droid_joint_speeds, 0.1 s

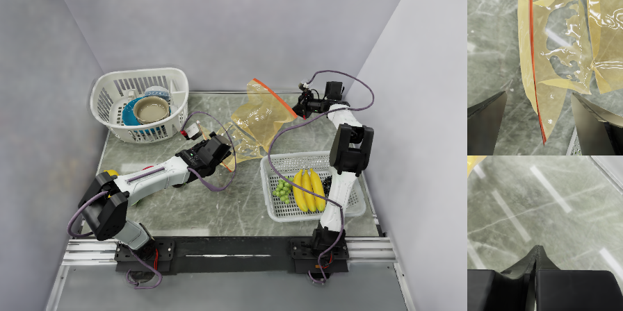R joints -9 133 106 -19 -54 -40, 571 -268 108, 52 74 -43, 81 -58 -1, 0. L joints -48 88 61 -25 -37 -73, 315 63 153, 78 3 -63, 40 -79 46, 75. Camera -174 12 962, 51 -2 -86, -1 -100 1

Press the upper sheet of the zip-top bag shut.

[0.00, 0.00, 0.00, 0.00, 0.00, 0.00, 1.00, 0.00, 0.00, 0.00, 0.00, 0.00, 0.00, 0.15]
